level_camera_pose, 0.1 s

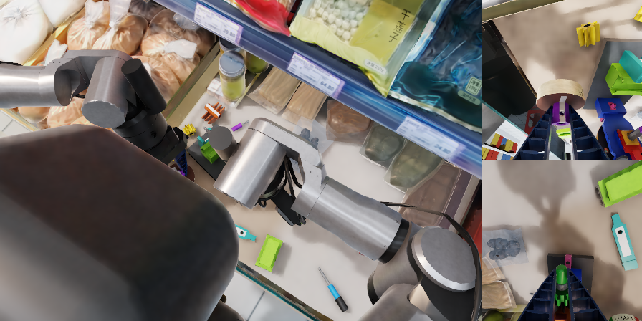R 45 781 219, 11 98 15, -71 18 -68, 14. L -135 792 240, 24 94 -25, 67 3 74, 21. Camera 886, 0 94 33, 100 0 0
R511695305511598515429518432014 L466698310524594475567503574021

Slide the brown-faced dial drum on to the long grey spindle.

R511695305511598515429518432000 L464697314529592473540514590000
